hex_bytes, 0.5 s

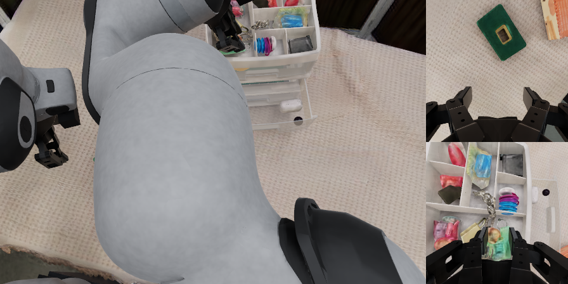R 42 622 431, 42 91 5, 14 -1 -99, 30. L -293 692 250, 0 100 0, 26 0 -96, 71. Camera 843, 0 94 33, 100 0 0

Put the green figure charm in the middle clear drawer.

7FB7FF801800800800A578008008008008008002D6
